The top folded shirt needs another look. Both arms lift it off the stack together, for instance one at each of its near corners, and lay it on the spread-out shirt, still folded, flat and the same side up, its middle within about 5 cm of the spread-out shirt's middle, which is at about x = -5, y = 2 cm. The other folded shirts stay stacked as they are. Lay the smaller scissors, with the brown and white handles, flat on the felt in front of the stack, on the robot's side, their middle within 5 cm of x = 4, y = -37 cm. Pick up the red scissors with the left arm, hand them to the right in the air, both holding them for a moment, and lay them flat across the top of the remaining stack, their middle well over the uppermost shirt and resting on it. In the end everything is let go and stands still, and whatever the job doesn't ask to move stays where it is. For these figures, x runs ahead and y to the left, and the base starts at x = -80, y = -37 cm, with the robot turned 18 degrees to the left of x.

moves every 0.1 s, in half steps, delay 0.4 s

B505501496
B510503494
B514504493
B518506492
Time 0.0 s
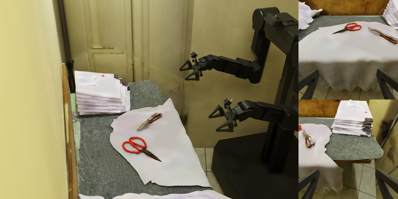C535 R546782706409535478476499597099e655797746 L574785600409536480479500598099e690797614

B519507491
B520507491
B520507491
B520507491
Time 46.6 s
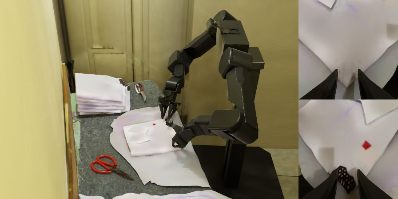C535 R520805632477581446416512554034e538769735 L530804586462585536552488584034e577714516

R435414515494482510500 L382462426493498514500
R415428528497486512506 L361488403491494514507
R409438530499486512506e476444533 L351496395491492514507
R405446533498486510506e477446529 L349502403493492512507
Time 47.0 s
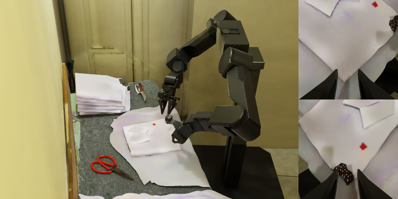C535 R519796633480581445414513550034e535765736 L528796586465585539555485582034e578709516

R405446531496486508500 L347500401493492514500
R399444533499488512500 L347496397493490514506
R399442533500488510500 L351496395493490512505
R411446530498488508505 L361494401493490512505e447556525
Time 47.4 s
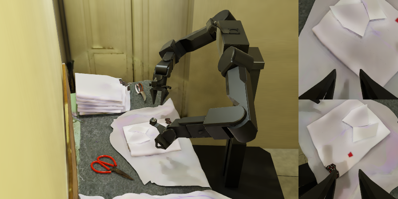C535 R508783637485579440406508534039e529754742 L507795573462585537557490581040e576711517

R413450528498492508505 L371494404494490510500e443552529
R433462523498496506500 L404492424498490508500
R449470514498498504500 L425488436496488508500
R474478505 L462484458496492506500
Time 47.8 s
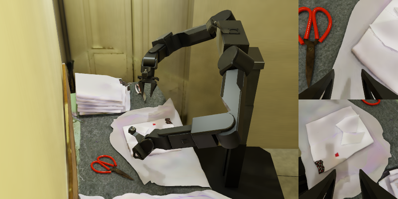C535 R492773642490577437402503518042e524742746 L479797557457583534559497581047e566722520

R482484501 L477486477500494504500
R492484496e500504496 L487484487
R492484494e500504496 L485484489500496504500
R492484492 L485482489500496506500
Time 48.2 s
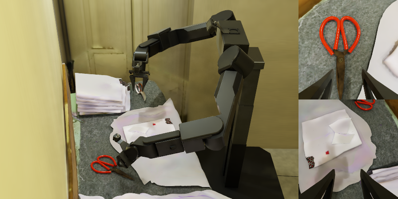C535 R484770646491577437401501515044e522736746 L467798548454583532557499582048e559728524

R496494494 L486482493
R498494496 L490486493
R498494496 L494492492
R500494496 L498496494
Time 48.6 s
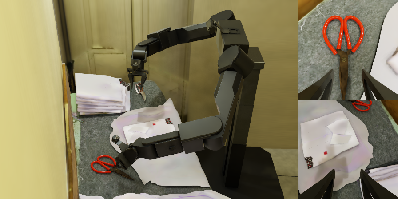C535 R483768647490577437401500516044e522736747 L467798548454583532557499582048e558728524

R500496496 L500498496
R502498496 L500498496
hold
hold
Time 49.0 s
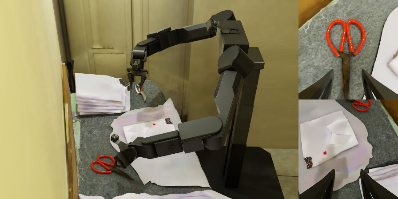C535 R482768647490577437401500516044e522736747 L466797547453582532556500583048e558728524

hold
L498514498
L496528500
L496556500
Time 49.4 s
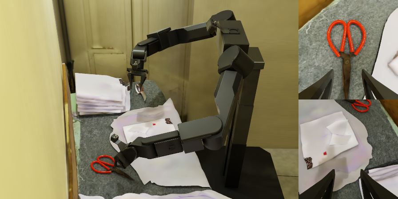C535 R482767647490576436401500516044e522736746 L465797547452582532556500583048e558728524

L496578510502500496500
L500578510502498494500
L512574505500498492500
L516556501498500492500
L518544501498500494500
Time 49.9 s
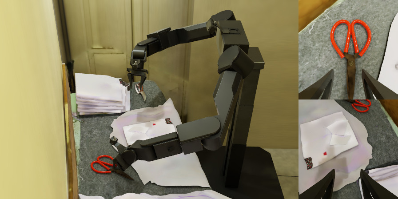C535 R482767647490576436401500516044e522736746 L463800546449580532555502583048e556730526

L514530505
L516528509500502494500
L514524509500502494500
L514524509500502494500
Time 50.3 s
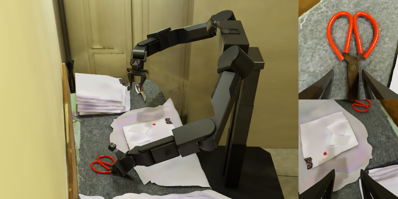C535 R482767647490576436401500516044e522736746 L462808546449580531554502584048e553734529

L514522509502502494500
L512522509502502494500
L510520507
L508512504
L504504500
